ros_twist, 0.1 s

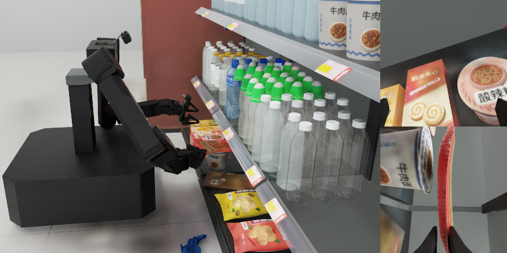R 427 -104 154, 76 64 -5, 5 2 100, 11. L 442 227 217, 93 0 -36, -12 -95 -30, 99. Camera 129 -1758 892, 13 93 -34, 99 -14 0

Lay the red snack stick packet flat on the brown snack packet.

right_twist: {linear: {x: -0.016, y: -0.133, z: 0.013}, angular: {x: 0.04, y: -0.02, z: -0.17}}
right_gripper: {position: 0.000}
left_twist: {linear: {x: 0.000, y: 0.000, z: 0.000}, angular: {x: 0.00, y: 0.00, z: 0.00}}
left_gripper: {position: 0.099}
